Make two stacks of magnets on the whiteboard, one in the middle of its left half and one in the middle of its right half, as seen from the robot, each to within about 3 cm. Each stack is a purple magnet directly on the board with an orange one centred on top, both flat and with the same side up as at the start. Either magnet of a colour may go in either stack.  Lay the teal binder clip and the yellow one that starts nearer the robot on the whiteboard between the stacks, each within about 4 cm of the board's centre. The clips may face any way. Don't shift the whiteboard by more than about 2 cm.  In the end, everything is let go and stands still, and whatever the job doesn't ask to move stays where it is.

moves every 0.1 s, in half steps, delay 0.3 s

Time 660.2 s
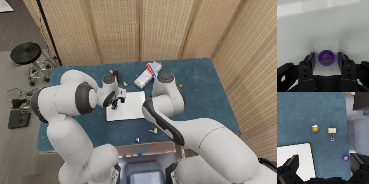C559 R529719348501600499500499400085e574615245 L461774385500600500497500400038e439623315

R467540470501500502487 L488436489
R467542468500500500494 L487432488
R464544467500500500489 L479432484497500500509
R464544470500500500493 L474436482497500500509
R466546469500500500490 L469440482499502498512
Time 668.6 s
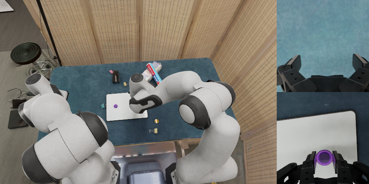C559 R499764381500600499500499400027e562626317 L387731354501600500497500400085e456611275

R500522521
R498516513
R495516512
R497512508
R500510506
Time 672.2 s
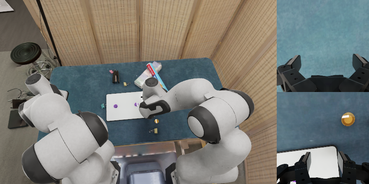C559 R521761369501600499500499400046e566617301 L387731354501600500497500400085e456611275

R529510472
R522510479
R520510483
R518512484
R517510489
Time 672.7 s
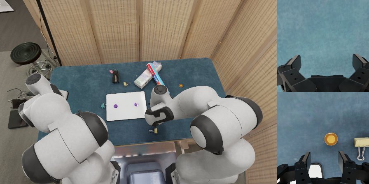C559 R531763360501600499500499400046e567615293 L387731354501600500497500400085e456611275

R512506492
R508508494
R508510494
R508514494
R507514496
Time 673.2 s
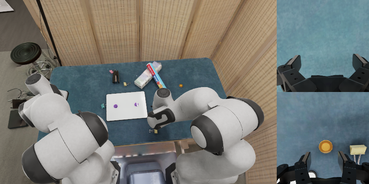C559 R534765357501600499500499400046e567614293 L387731354501600500497500400085e456611275

R504508499
hold
hold
hold
R500514500
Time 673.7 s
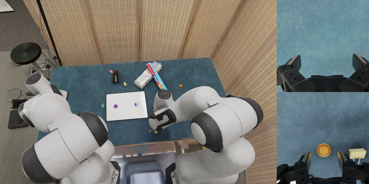C559 R535767356500600499500499400046e568615295 L387731354501600500497500400085e456611275

R498528501
R498538501
R498536504
R500524503
R497520500
R498512501
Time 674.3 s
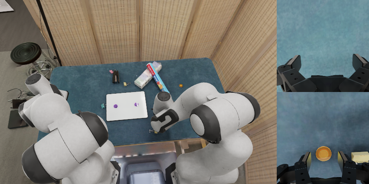C559 R535773356500600499500499400046e569617302 L387731354501600500497500400085e456611275

R498508501
R500502500500500500460
R500500500500500500460
R499500498500500500460
R500500494498500501466
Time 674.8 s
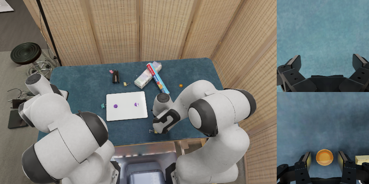C559 R535776357501600499500499400044e569619306 L387731354501600500497500400085e456611275

R499490496498500501473
R500484500500500500473
R502468499500500500473
R502460499
R502462499
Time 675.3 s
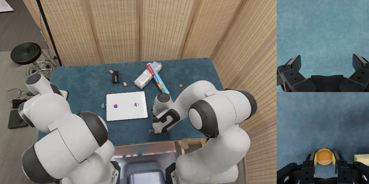C559 R535775356500600499500499400027e569619305 L387731354501600500497500400085e456611275

R499470498
R500488497
R503496500
hold
hold
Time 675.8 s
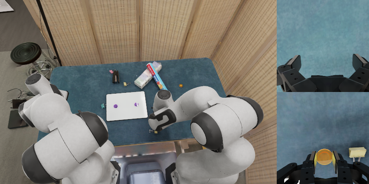C559 R535767356500600499500499400027e568615295 L387731354501600500497500400085e456611275

hold
R488486505
R477474510
R458468515
R446474520
R439486521
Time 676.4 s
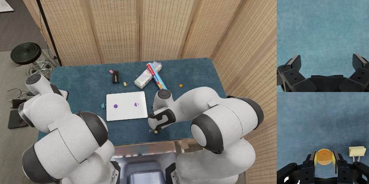C559 R534766357500600499500499400027e567615294 L387731354501600500497500400085e456611275

R440492522
R439496524
R439496524
R440498525
R440500525
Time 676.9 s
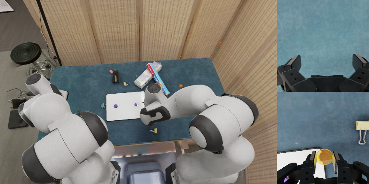C559 R519761362500600499500499400027e565616296 L387731354501600500497500400085e456611275

R440502525
R440502525
R441500527
R440500525
R440500525
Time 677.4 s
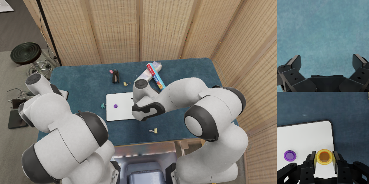C559 R503760368499600499500499400027e563620306 L387731354501600500497500400085e456611275

R440500525
R441500527
R440500525
R440502525
R438502526
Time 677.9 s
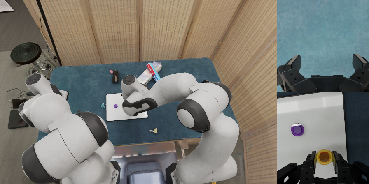C559 R487760374499600499500499400027e558626315 L387731354501600500497500400085e456611275

R443506525
R450506522
R465506517
R473504515
R476504512
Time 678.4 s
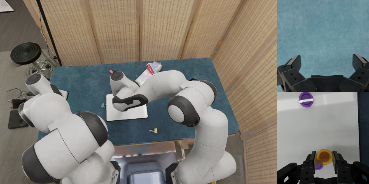C559 R471761380499600499500499400027e551633322 L387731354501600500497500400085e456611275

R477506510
R482504507
R488502508
R490504506
R490508506
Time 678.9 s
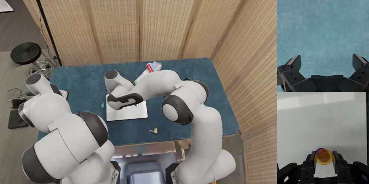C559 R464762383500600499500499400027e547638325 L387731354501600500497500400085e456611275

R488510505
R491508505
R495502504
hold
hold
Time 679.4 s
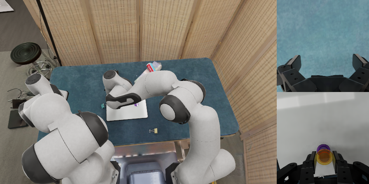C559 R461764384500600499500499400027e545640326 L387731354501600500497500400085e456611275

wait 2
R499512498
R497522500
R497522500
R497518503
R498512501
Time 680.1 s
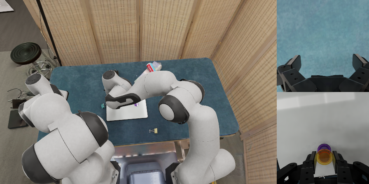C559 R461765384500600499500499400027e544641327 L387731354501600500497500400085e456611275

R497516500
R498516501
R498514504
R497512503
R497510500
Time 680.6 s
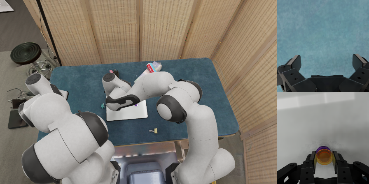C559 R461770384500600499500499400027e543644328 L387731354501600500497500400085e456611275

R498506501
R500504503502500499514
R498504501500500500511
R499504498500500500511
R500502500500500500505
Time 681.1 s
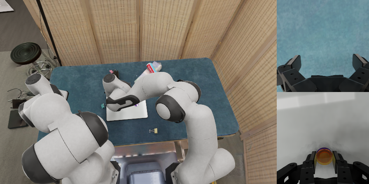C559 R461772384500600499500499400027e542645329 L387731354501600500497500400085e456611275

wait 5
R500490500
R500480500
R506462500
R510450499
R521442503
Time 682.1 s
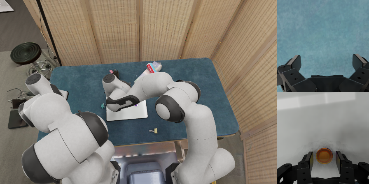C559 R461772385501600500500500400039e542644328 L387731354501600500497500400085e456611275

R528440505
R538444507
R543448508
R552458511
R556466513
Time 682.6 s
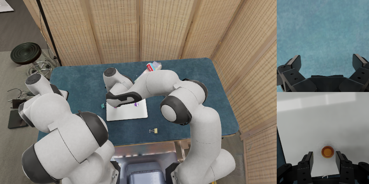C559 R465758387501600500500500400039e547637324 L387731354501600500497500400085e456611275

R558476516
R561480516
R561490516
R562496518
R562502518
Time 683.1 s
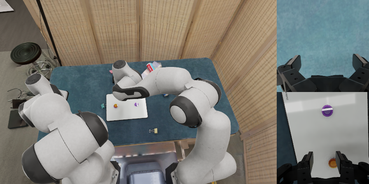C559 R479749392501600500500500400039e554630319 L387731354501600500497500400085e456611275

R564500519
R562498518
R562498518
R564500519
R564500519
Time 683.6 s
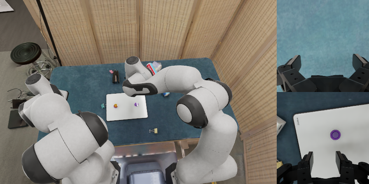C559 R496748397501600500500500400039e560627317 L387731354501600500497500400085e456611275

R562500520500500503505
R561500519500500503505
R562500518
R562500518
R561498519
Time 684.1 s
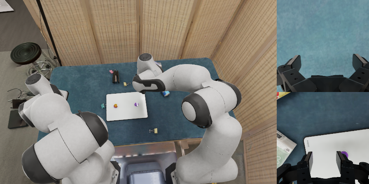C559 R512748403501600500500500400042e565625316 L387731354501600500497500400085e456611275

R562500520
R564500519
R562500520
R561498519
R561498519
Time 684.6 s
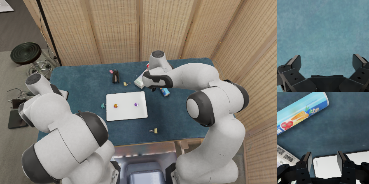C559 R529748409500600500500500400044e570625316 L387731354501600500497500400085e456611275

R562500520
R561500522
R561500522
R561500522
R561500522
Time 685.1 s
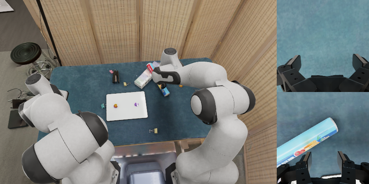C559 R546748415500600500500500400044e575625317 L387731354501600500497500400085e456611275

R561500522
R561502522
R561502522
R558510522
R558516522
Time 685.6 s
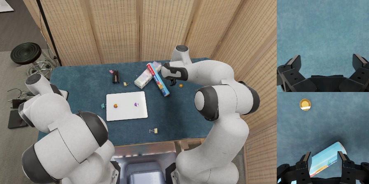C559 R563748421500600500500500400044e579627319 L387731354501600500497500400085e456611275

R555528521
R552534521
R541542517
R533540514
R522532510
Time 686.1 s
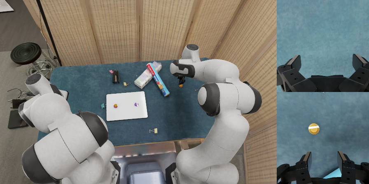C559 R579752427500600499500499400044e584630323 L387731354501600500497500400085e456611275

R514526507
R508524503
R507524502
R508520503
R505512503
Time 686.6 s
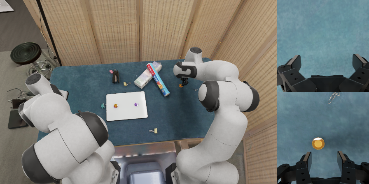C559 R586761429500600499500499400044e587636329 L387731354501600500497500400085e456611275

R503512503
R501514502
R501516502
R501514502
R500506500
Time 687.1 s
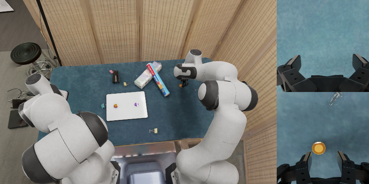C559 R587765430500600499500499400044e588638331 L387731354501600500497500400085e456611275

hold
hold
hold
R501506507
R500512513
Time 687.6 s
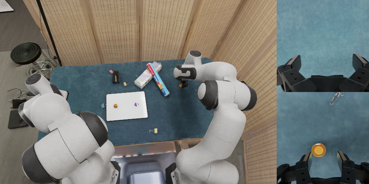C559 R587767430500600499500499400044e588640332 L387731354501600500497500400085e456611275

R500524516
R500532513
R501530507
R501526504
R500516503
R500512503
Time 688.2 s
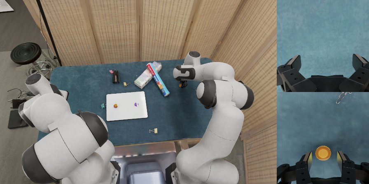C559 R587772432500600499500499400044e589643335 L387731354501600500497500400085e456611275

R498508501
R500506500
R500502500500500500460
R500500500500500500460
R502500499499500498460
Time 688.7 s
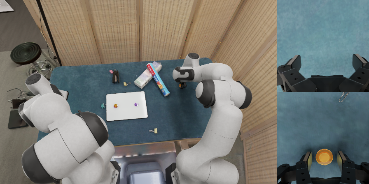C559 R587776433500600499500499400044e589645336 L387731354501600500497500400085e456611275

R500500497499500498469
R500494497500500500473
R500488497500500500473
R500472497500500500473
R500456500
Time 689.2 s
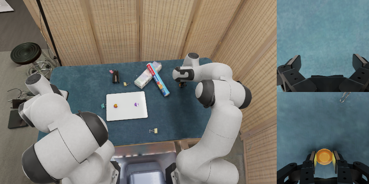C559 R587775433500600500500500400027e588645336 L387731354501600500497500400085e456611275

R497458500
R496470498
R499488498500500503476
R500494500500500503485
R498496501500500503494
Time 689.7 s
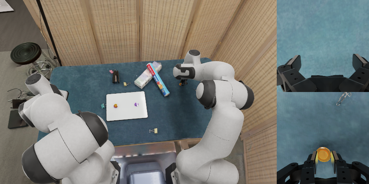C559 R587768433501600499500499400020e588641334 L387731354501600500497500400085e456611275

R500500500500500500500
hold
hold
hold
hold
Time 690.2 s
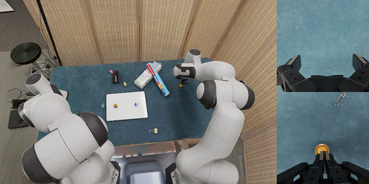C559 R588768432501600499500499400001e588641333 L387731354501600500497500400085e456611275

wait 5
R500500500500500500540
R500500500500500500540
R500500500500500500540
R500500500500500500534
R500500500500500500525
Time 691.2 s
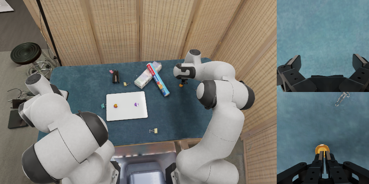C559 R588768433501600499500499400009e588641333 L387731354501600500497500400085e456611275

R500500500500500500517
R500500500500500500508
hold
hold
hold
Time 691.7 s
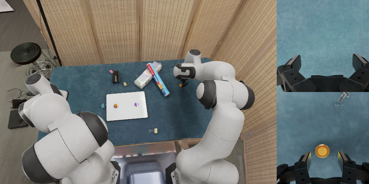C559 R588768433501600499500499400047e588641333 L387731354501600500497500400085e456611275

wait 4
R500510503
R497522505
R498532507
R498534507
R501526504
R501518504
R501512502
R501508502
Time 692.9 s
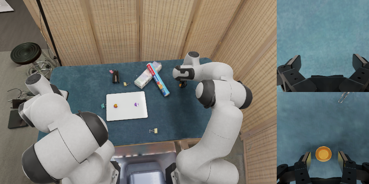C559 R587774433500600499500499400047e588644336 L387731354501600500497500400085e456611275

R501504502501500502460
R501502502501500502460
R500502500501500502460
R499502498500500500466
R499504498500500500473
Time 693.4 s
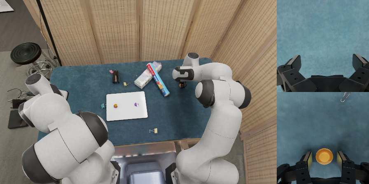C559 R587776434500600499500499400039e588646337 L387731354501600500497500400085e456611275

R499504498500500500473
R499504498500500500473
R499504498
R499504498
R499504498
R499504498
R499502498
R499500498
R499492498
R499486498
R500470500
R501456502
R502458499
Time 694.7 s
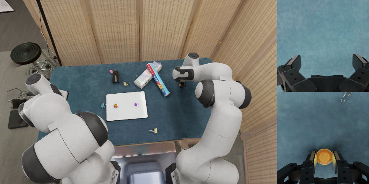C559 R587775433500600500499500400027e588645336 L387731354501600500497500400085e456611275

R502468499
R503486500
R501492502
R501496502
R500496503
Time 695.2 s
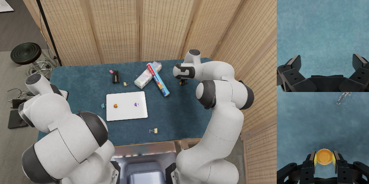C559 R587768433500600500499500400027e587641333 L387731354501600500497500400085e456611275

R503496503
R503494503
R501496502
hold
hold
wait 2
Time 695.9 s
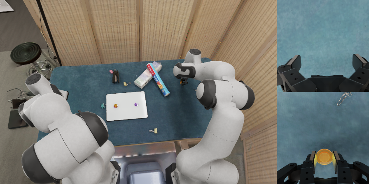C559 R587767433500600500500500400027e588641333 L387731354501600500497500400085e456611275

R499480498
R496462498
R484442490
R474440485
R462450477
R456456477
R450468472
